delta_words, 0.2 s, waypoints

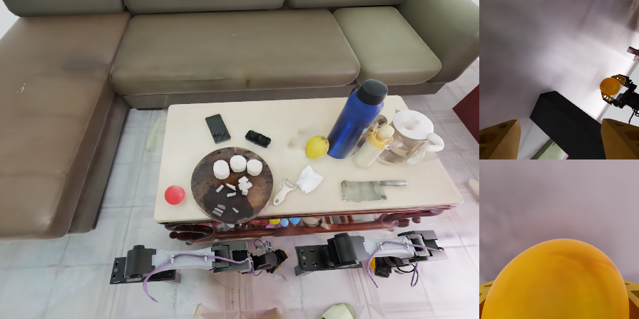R 689 1261 154, 7 100 -3, -27 -1 -96, 65. L 205 1219 166, 78 61 16, 49 -74 46, 55. Camera 1290, 0 85 53, 100 0 0

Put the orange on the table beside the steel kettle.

R right 4 up 3 tipright 1 close 7 L left 1 down 1 tipaway 0 open 1
